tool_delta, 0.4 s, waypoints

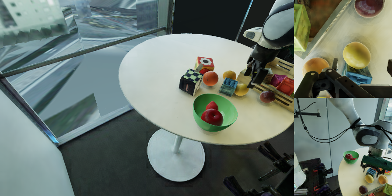R 433 424 505, 2 100 -1, -27 0 -96, 80. Camera 506, 0 72 69, 100 0 0

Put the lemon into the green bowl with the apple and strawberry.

R496493500500498500499
